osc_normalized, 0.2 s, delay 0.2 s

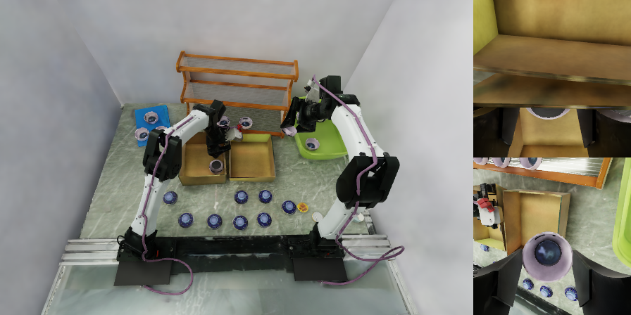R 414 -229 209, 48 44 -76, 7 -88 -47, 64. L 433 71 23, 2 -31 -95, -100 -8 0, 74. Camera -129 6 854, 53 -3 -85, -2 -100 2

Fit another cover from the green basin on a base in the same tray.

[-0.076, 0.223, 0.013, 0.233, 0.160, -0.025, -0.14, -0.014, 0.003, 0.171, -0.087, -0.052, 0.034, -0.68]
